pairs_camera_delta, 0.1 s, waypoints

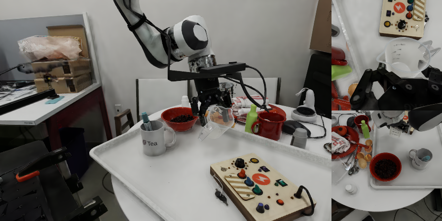R 163 45 619, 23 97 -1, -91 21 -35, 74. Camera 396, -7 -92 -39

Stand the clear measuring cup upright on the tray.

position x=+1 y=+7 z=+6 rotation rx=-13.3 ry=+2.6 rz=-6.4 grip=-41
